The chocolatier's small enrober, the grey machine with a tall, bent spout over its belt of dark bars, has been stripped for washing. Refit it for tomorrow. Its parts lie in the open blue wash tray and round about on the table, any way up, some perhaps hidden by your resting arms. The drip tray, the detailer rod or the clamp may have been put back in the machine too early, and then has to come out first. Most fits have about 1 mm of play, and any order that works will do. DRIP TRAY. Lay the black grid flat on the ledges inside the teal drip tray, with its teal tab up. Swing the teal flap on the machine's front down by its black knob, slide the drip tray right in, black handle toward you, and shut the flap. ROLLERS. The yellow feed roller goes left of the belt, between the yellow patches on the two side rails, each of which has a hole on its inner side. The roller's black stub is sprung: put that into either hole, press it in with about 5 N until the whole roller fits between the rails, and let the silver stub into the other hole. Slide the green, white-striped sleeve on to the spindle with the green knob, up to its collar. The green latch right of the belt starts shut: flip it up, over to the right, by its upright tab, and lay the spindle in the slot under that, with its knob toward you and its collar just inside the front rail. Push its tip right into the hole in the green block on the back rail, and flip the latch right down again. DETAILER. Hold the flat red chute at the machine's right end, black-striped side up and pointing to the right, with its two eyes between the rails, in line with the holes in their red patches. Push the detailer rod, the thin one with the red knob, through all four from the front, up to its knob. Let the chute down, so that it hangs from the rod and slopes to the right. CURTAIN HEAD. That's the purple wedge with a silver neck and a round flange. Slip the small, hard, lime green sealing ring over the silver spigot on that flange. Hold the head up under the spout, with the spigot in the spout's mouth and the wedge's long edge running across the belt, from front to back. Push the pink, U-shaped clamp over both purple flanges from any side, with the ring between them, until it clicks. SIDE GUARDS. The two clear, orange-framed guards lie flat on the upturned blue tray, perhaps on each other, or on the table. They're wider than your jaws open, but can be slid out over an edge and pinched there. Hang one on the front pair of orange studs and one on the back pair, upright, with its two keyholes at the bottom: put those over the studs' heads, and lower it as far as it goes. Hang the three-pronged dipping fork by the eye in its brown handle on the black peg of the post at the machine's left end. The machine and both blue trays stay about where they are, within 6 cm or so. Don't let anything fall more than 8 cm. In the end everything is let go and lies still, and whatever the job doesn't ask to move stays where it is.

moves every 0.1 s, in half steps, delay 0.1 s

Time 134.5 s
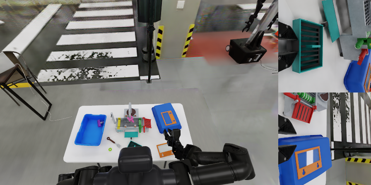C551 R550771367485554583599506514022e619683285 L477824336537551578591499458024e382749264

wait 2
L502470501
L500442503
L498440522501490498490
L495458535502482501490
L497480546500476500490
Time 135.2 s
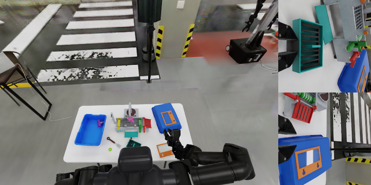C551 R550771367485554583599506514022e619683285 L476815340529552580594500466024e383750265

L497494559501470498490
L494504559501468498490
L496506550501474498490e548538497
L496504540501480498490e541530497
L495504522500488500490
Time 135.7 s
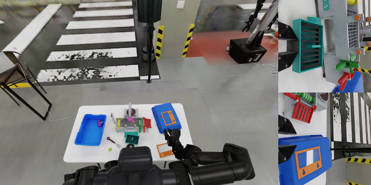C551 R550771367485554583599506514022e619683285 L475815352511551585599499488024e392757266

L498502516500490500490
L497502520500488500490
L498502522500488500490
L498502519500490500490
L496500518500492500490
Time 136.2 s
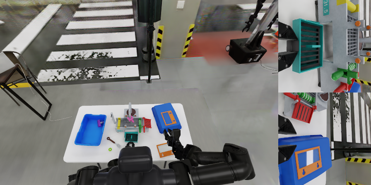C551 R550771367485554583599506514022e619683285 L474816355503552586600499497024e397760266

L496500518500492500490
L496500518500492500490
L499500514500494500490
L498500509
L499498504
